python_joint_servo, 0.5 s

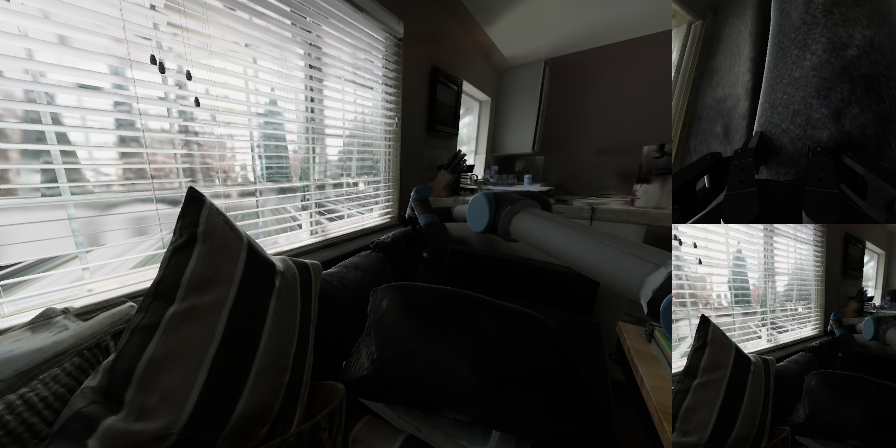R joints -220 -10 21 -142 -98 54, 860 -590 507, 41 -52 -75, -88 -2 -47, 34. Camera 305 622 826, 66 -72 -21, -74 -67 -3
arm.servo_j([-3.840, -0.168, 0.365, -2.483, -1.707, 0.941])
arm.gripper.move(0.034)

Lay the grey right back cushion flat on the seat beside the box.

arm.servo_j([-3.842, -0.261, 0.426, -2.464, -1.720, 0.952])
arm.gripper.move(0.000)
